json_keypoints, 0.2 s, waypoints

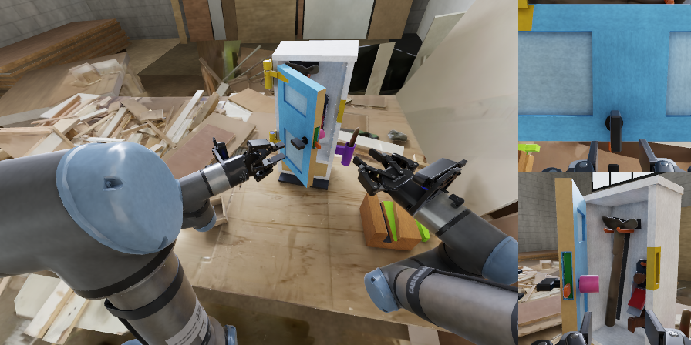R 499 -154 332, 80 60 0, 60 -80 1, 51. L 513 64 328, 60 -80 0, 1 0 100, 40. Camera 73 6 734, 65 19 -74, 17 -98 -10
{"right": {"points": [403.5, -226.3, 331.1, 477.9, -125.7, 331.3, 520.5, -182.0, 331.8]}, "left": {"points": [440.7, 160.0, 328.1, 512.7, 64.0, 357.7, 512.4, 63.9, 298.1]}}

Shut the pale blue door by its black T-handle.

{"right": {"points": [403.5, -226.3, 331.1, 478.0, -125.8, 331.3, 520.4, -181.9, 331.8]}, "left": {"points": [442.0, 158.9, 329.3, 513.8, 62.8, 359.1, 513.8, 62.8, 299.5]}}
